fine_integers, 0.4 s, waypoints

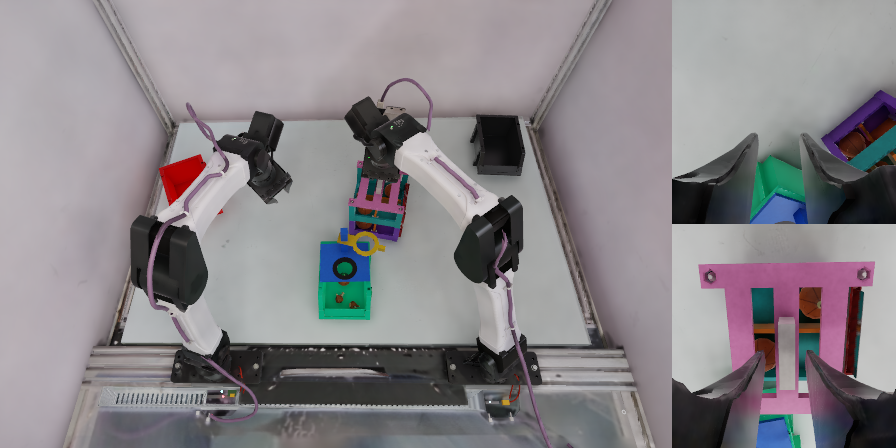R 405 -66 190, 53 -10 -84, -19 -98 -1, 30. L 378 178 160, 41 4 -91, 62 -74 25, 29. Camera -174 13 968, 50 3 -87, 1 -100 -3
40459,-6622,19031,29589,-2926,8665,2989,37768,17779,15981,27596,10751,6195,2915

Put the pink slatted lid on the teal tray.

38437,-10898,22424,29539,-2859,8348,3002,37773,17786,15988,27598,10750,6205,3016
